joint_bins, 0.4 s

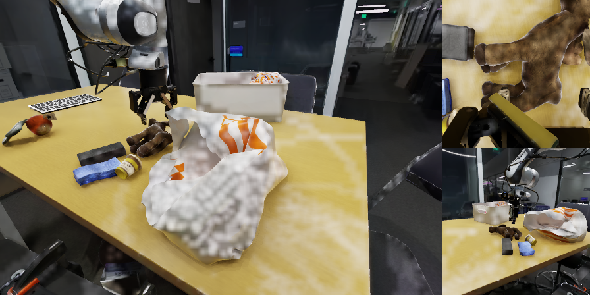R joints 33 17 -21 -118 16 135 114, 580 161 98, 3 12 -99, 93 -38 -2, 74. Camera 70 -296 333, 81 37 -46, 41 -91 -1

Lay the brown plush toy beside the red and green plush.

127 138 130 130 135 134 123 228
